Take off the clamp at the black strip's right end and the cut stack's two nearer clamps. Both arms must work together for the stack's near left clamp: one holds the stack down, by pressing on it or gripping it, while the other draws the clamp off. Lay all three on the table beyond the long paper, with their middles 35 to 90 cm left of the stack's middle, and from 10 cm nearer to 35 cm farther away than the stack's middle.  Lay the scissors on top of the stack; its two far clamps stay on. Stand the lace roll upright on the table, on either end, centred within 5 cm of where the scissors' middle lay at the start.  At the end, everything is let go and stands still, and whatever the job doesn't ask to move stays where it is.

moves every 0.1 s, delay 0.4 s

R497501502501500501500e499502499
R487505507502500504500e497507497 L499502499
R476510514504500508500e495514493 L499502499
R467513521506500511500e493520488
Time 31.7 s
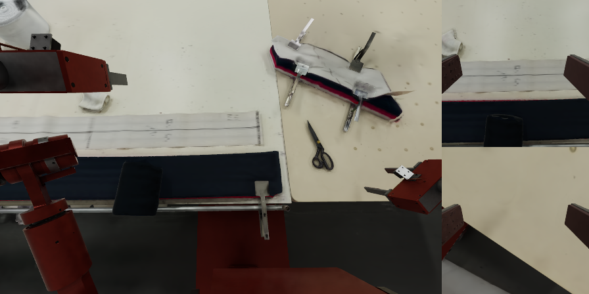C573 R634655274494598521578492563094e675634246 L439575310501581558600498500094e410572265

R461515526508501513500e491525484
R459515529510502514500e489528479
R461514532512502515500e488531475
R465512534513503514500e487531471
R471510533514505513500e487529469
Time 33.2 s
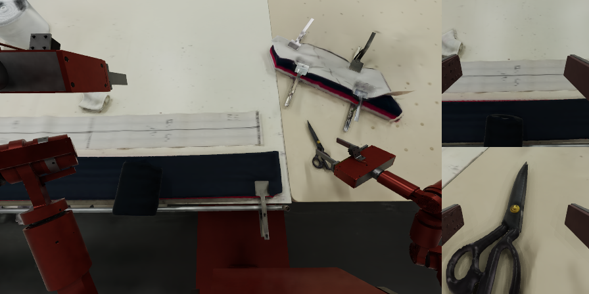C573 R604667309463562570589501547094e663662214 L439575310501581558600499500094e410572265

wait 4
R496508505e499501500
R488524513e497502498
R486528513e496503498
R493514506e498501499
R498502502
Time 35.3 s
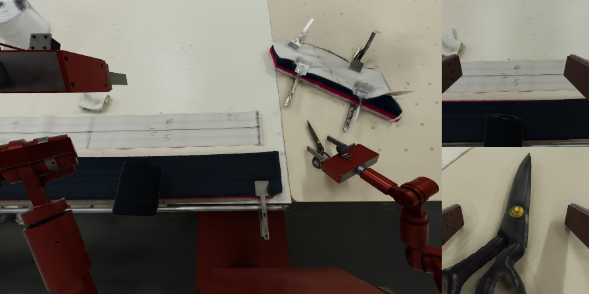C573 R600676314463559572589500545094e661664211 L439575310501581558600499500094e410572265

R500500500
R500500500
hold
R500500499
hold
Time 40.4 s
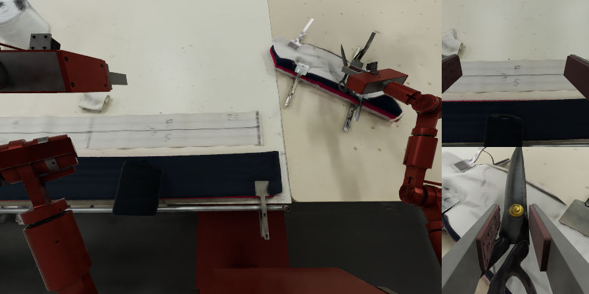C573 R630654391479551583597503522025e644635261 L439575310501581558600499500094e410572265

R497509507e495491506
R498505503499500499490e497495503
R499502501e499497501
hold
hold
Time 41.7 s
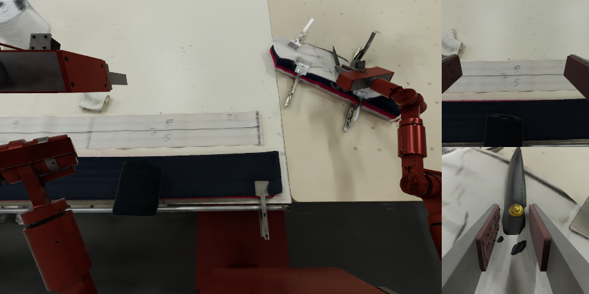C573 R629662398482554583598500521026e640628267 L439575310501581558600499500094e410572265

R500503499
R500503499
R500503500
R500500500
R500500500
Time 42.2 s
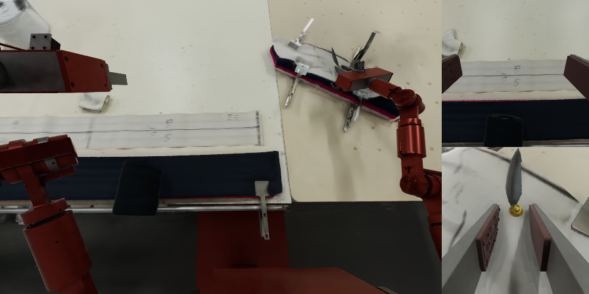C573 R629663398482554583598500521026e639628266 L439575310501581558600499500094e410572265

hold
hold
R500501500500500500517
R500500500500500500517
R500500500500500500512
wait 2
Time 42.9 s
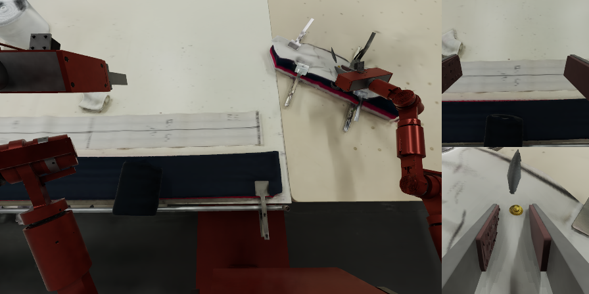C573 R629664398482553583598500521029e639628266 L439575310501581558600499500094e410572265

hold
R502485494
R505470488
R498465480507500502500
R490466473513500505500
R487473468513500506500
R487468470514500506500
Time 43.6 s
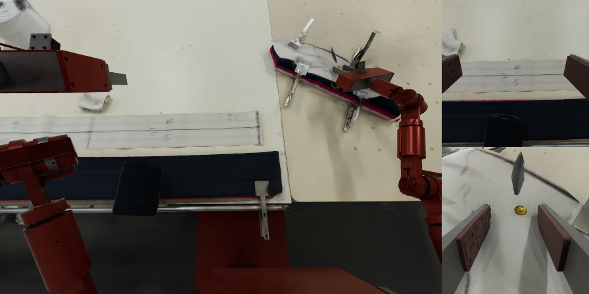C573 R629657396482553583598501521042e640632263 L439575310501581558600499500094e410572265

R492483483508500504500
R498498495
hold
hold
hold
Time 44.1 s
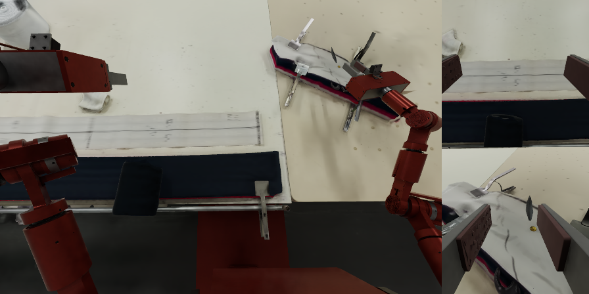C573 R625642383479533592598504521042e641647253 L439575310501581558600499500094e410572265

L505504500500502501500e500502500
L519517500499507504500e500506501
L537535497496513507500e500511502
L550557488492519509500e500515502
L557578472486524510500e499519503
L555597452480526510500e500522503
L544607430474525510500e500523502
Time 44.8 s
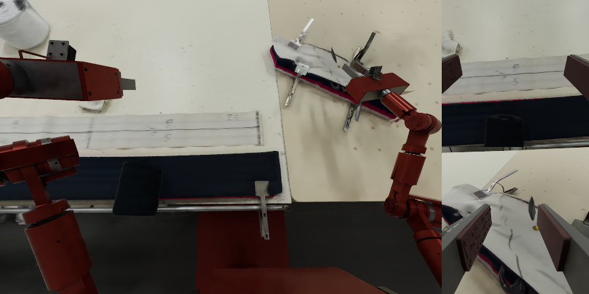C573 R624642383478532592598505522042e641648251 L447582309502583556599504490094e410575266

L528606411469522509500e500523502
L511593401468517509500e500522501
L498571403470513508500e501519501
L492548420476509506500e500515500
L492525451485504504500e500509500
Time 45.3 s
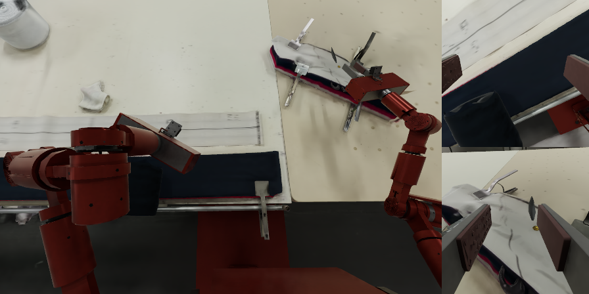C573 R624642383478532592598505522042e641648251 L471626286505597523585508448094e410583267

L496509481494501502500e500503500
L500502497
hold
hold
hold
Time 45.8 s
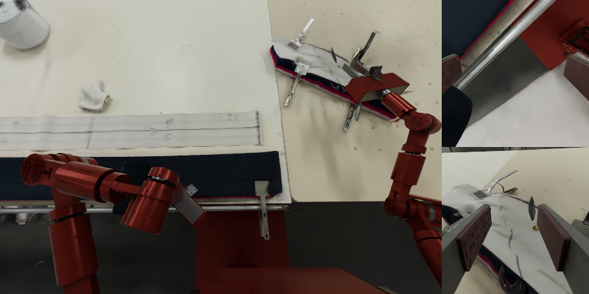C573 R624642383478532592598505522042e641648251 L470655247494598481575491434094e410592267

L503502496498500498500e499504499
L511508484493500494500e496514498
L522514467486499489500e494527496
L532515453479498485500e491540492
L541512443474496481500e489550487
L547505439470493477500e486557479
L551495440468490475500e484560471
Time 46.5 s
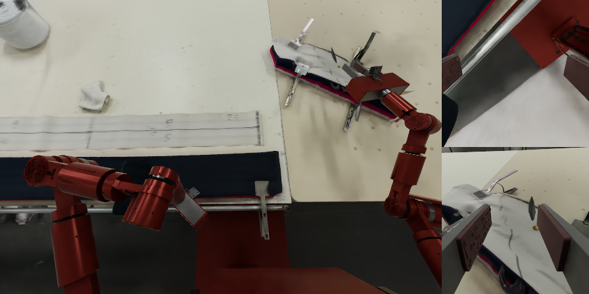C573 R624642383478532592598505522042e641648251 L476658240503596471574478437094e408599265

L552485447468486476500e484559464
L550479458469482477500e484555458
L545476472470479480500e483550452
L500500500500500500500
L500500500500500500500
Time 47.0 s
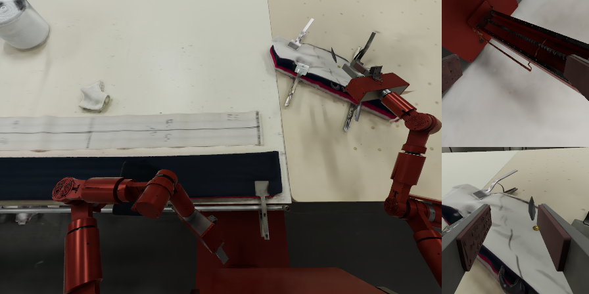C573 R624642383478532592598505522042e641648251 L501658211545558433559424473094e402623256

L513492497494494494500
L505497495495497498500
hold
hold
hold
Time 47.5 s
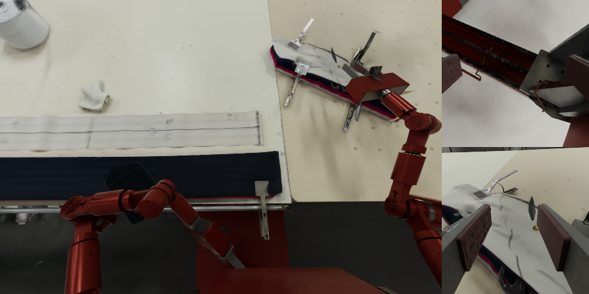C573 R624642383478532592598505522042e641648251 L511653204563534431548412500094e398635246

hold
hold
hold
hold
hold
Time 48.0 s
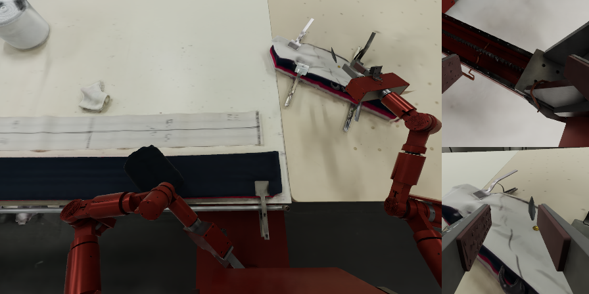C573 R624642383478532592598505522042e641648251 L511653204563534431548412500094e398637244

hold
hold
hold
L503502504501499501500e502501500
L510507514503495504500e506502503
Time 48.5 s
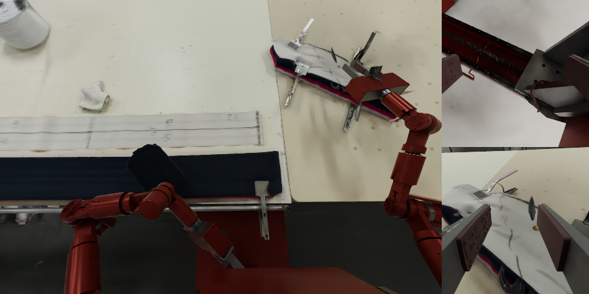C573 R624642383478532592598505521042e641648251 L511653204563534431548412500094e398637244

L518510527506491507500e511502506
L524509536508488507500e516502509
L526505540508487506500e516502509
L522501536506488504500e515502508
L514499523504492502500e509501505
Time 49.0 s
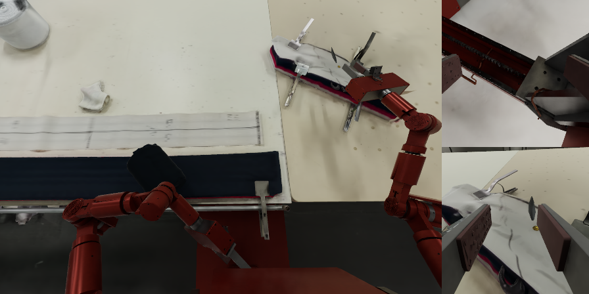C573 R624642383478532592598505521042e641648251 L515655210566541437553415499094e400637246

L506500509502497501500e504500502
L502500502
hold
hold
hold
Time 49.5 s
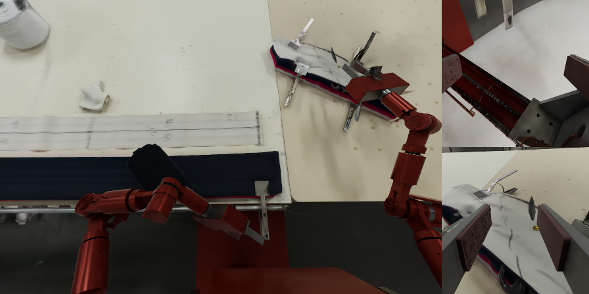C573 R624642383478532592598505521042e641648251 L524657225572551453559419501094e406639248

L500503498e501506496
L503509493502502498500e507519487
L507516488504503496500e514534474
L509522485505503495500e520545461
L510525484505501495500e523548450
L509526484503499496500e523544443
L507525486501498497500e522536443
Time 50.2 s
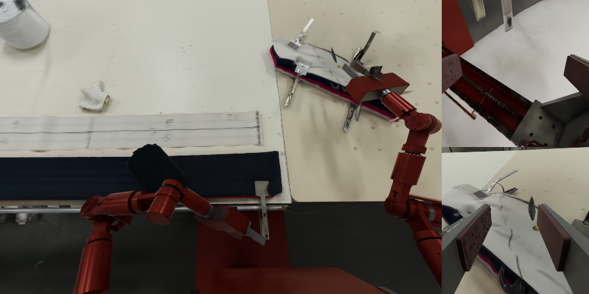C573 R624642383478532592598505521042e641648251 L525659223572551453557418498094e409643244

L504521488500498499500e519525452
L502514492e512514469
L501505497e505505488
hold
hold
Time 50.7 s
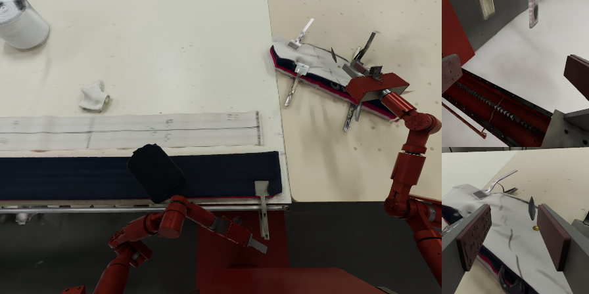C573 R624642383478532592598505521042e641648251 L529672216575549457551414492094e419664221

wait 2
L500499499500499499500e499501496
L502496496499499495500e496503488
L504493493498498491500e494504478
L506490492497496487500e491505469
L506488493497494484500e489504461
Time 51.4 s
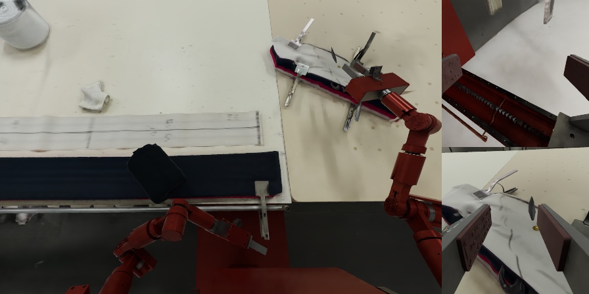C573 R624642383478532592598505521042e641648251 L530674215576549457551414493094e422667212

L503487496497492483500e488502454
L500489499497489483500e487499449
L497492504498486484500e485495446
L493496508499483487500e485490446
L489500511500482490500e485486447
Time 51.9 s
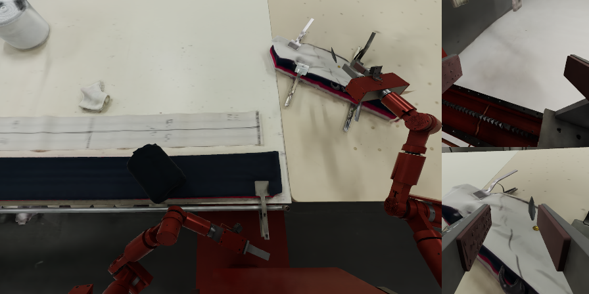C573 R624642383478532592598505521042e641648251 L532668212587530461531405497094e419668199

L485506512501482493500e486483451
L482510512501482496500e487481455
L480512510501484499500e488481461
L482512508501486501500e490482469
L486511505501490501500e493486477
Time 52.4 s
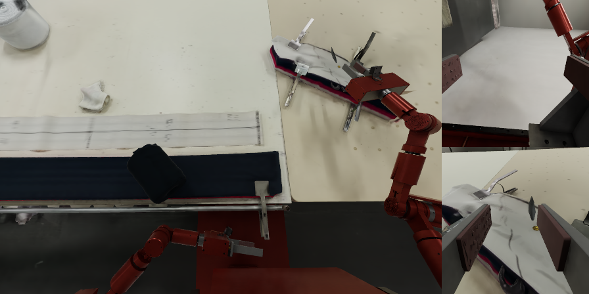C573 R624642383478532592598505521042e641648251 L529666216599506488506400501094e412665173

L491507502501494501500e496491487
L496502501e498496495
hold
hold
hold
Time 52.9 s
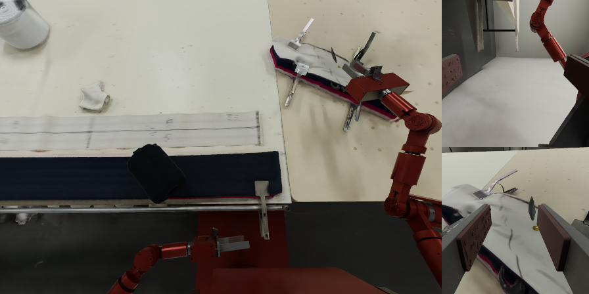C573 R624642383478532592598505521042e641648251 L521672221599505513505400500094e407657157

hold
L506502503e502504505
L522508510499500500500e508513518
L539512515e516521531
L548513517e520523539
L545511514e519519537
L530506509e513512526
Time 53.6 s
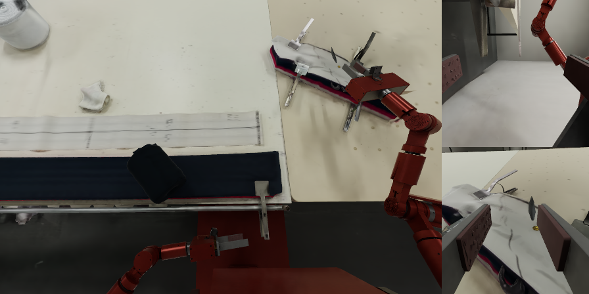C573 R624642383478532592598505521042e641648251 L522673222599505514505400500094e408657158

L512502504e505504511
L502500500
hold
hold
hold
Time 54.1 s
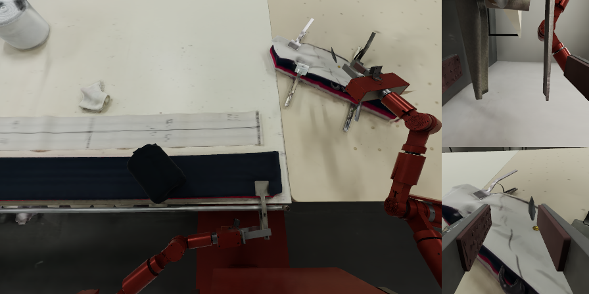C573 R624642383478532592598505521042e641648251 L541678229599505514505400500094e415666173

L500500500501500500460
L500500500501500500460
L500500500500500500460
L500500500500500500460
L500500500501500500460
L501500500501500500460
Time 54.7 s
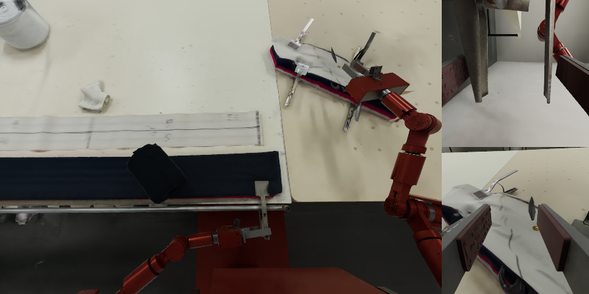C573 R624642383478532592598505521042e641648251 L541679229599506514506400500065e415666173

L500500500500500500460
L500500500500500500460
hold
hold
hold
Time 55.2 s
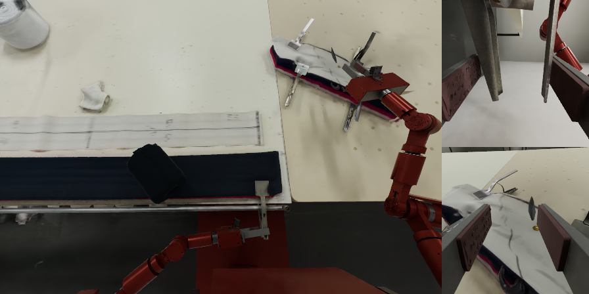C573 R624642383478532592598505521042e641648251 L541679228599506513506400500058e415666173

hold
L500500494
L500500488
L500500486500501500490
L500500486
L500500485
L500500485499501500490
L500500488
L500500488
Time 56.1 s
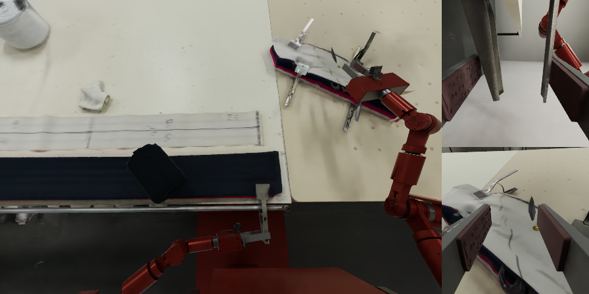C573 R624642383478532592598505521042e641648251 L542678224599505513505400500057e415665170

L500500486500501500490
L500500485
L500500486e503496486
L500500486e503495486
L500501485500501500490
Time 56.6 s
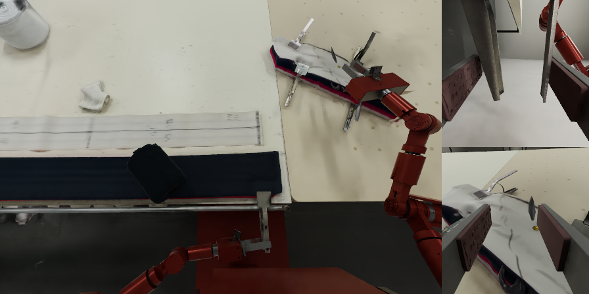C573 R624642383478532592598505521042e641648251 L542678217599505512505400500057e414663165

L500500488
L500500488
L500500486500501500490
L500500485
L500500486e502494487
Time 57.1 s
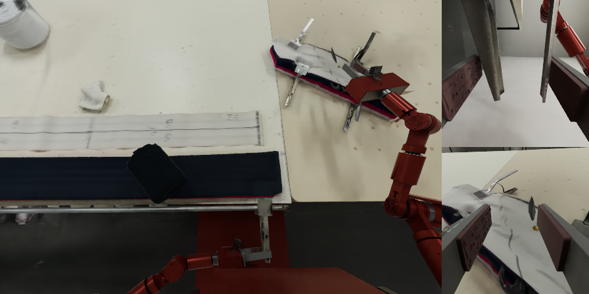C573 R624642383478532592598505521042e641648251 L542679210599505511505400499056e413661160

L500500485499501500490e503494486
L500500484
L500500488
L500481496500501496490
L500462502500501492490
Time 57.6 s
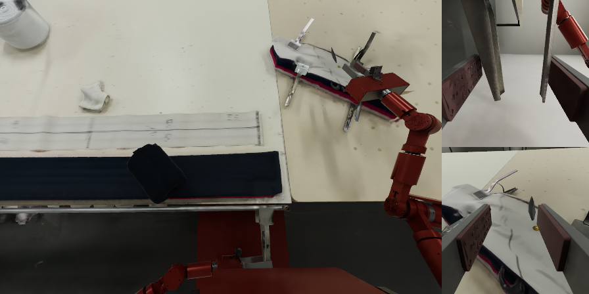C573 R624642383478532592598505521042e641648251 L542679202599506509506400500056e413658156

L500456504500500491490
L500457504500500491490
L500457503500500490490
L500456503500500490490e509499493
L500474502500500495490e508499493
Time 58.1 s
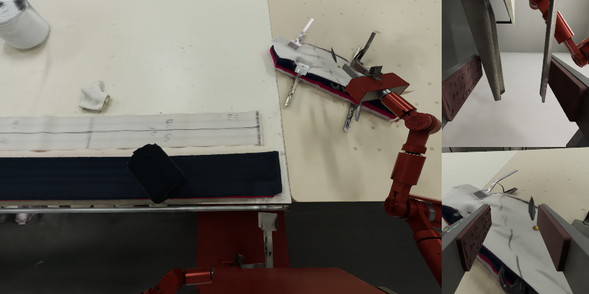C573 R624642383478532592598505521042e641648251 L542666200600497508497400499056e413657153

L500493500
hold
hold
hold
L500500501e500501502
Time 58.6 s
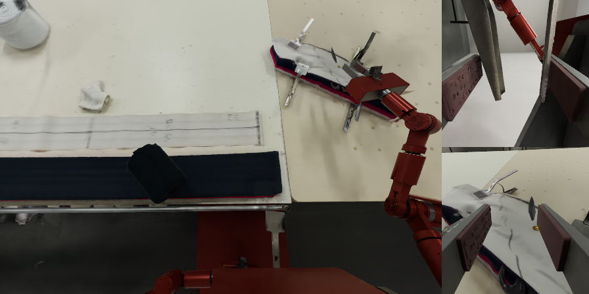C573 R624642383478532592598505521042e641648251 L542651201599485508485401499055e415657152

L501500502503501500490e500504508
L502500505507502500490e500509516
L504500508510503501490e499513524
L505501510513504502490e499515532
L505502512517505503490e498516540
L505502515520506503490e498516547
L505502517522506504490e498514553
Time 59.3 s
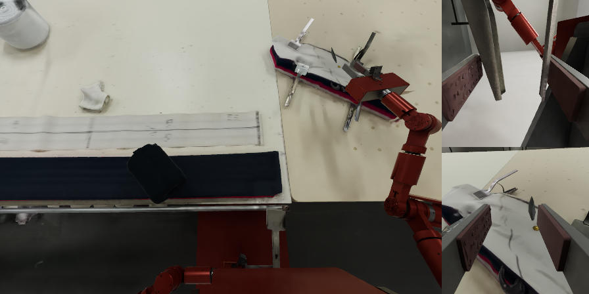C573 R624642383478532592598505521042e641648251 L543651203599485504486401491055e415660158

L504503520524506505490e497510559
L504504524526506505490e497506564
L503504528527506506490e497500568
L502504531528506507490e497493571
L501503535529505507490e496486572
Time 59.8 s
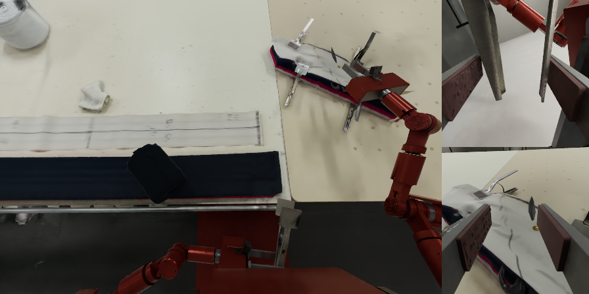C573 R624642383478532592598505521042e641648251 L545652210599492491489408461055e413666179

L500501539529504508490e496479570
L499499543530503509490e497472568
L498496546530503509490e497465565
L497492547529502508490e497460560
L496488549529501508490e496455554
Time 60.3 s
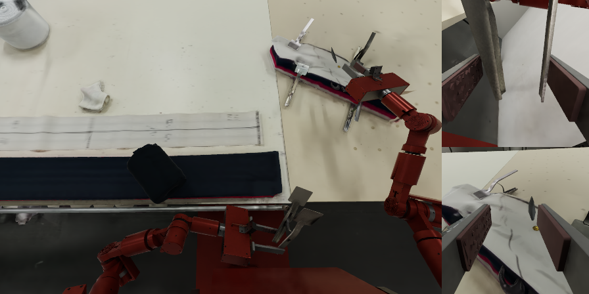C573 R624642383478532592598505521042e641648251 L546654227597515481493441420055e411661217

L495485549528500508490e497452548
L494481548526500507490e497450541
L494478546525499507490e497450535
L494476543523499507490e498452529
L494475539521499506490e498455522
